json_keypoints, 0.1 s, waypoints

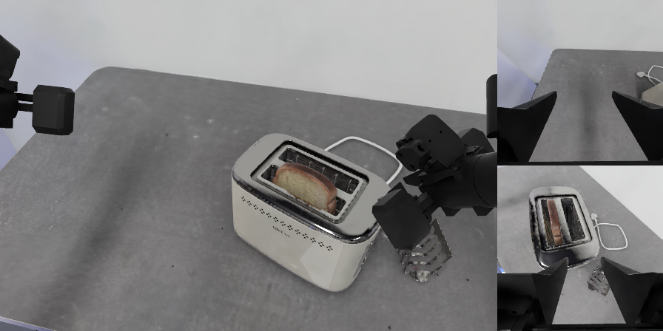R 338 -222 226, 48 41 -78, 75 -64 12, 51. L 352 317 282, 77 3 -64, 3 -100 -1, 86. Camera -31 -80 630, 68 13 -72, 19 -98 0
{"right": {"points": [280.6, -271.4, 319.4, 310.9, -199.1, 221.7, 364.7, -245.1, 230.5]}, "left": {"points": [259.5, 313.3, 358.2, 353.5, 263.9, 281.3, 350.1, 369.9, 282.1]}}

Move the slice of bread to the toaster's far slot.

{"right": {"points": [282.8, -262.5, 321.5, 312.1, -189.8, 223.8, 366.8, -236.0, 232.4]}, "left": {"points": [259.5, 313.3, 358.3, 353.5, 263.9, 281.4, 350.2, 369.9, 282.2]}}
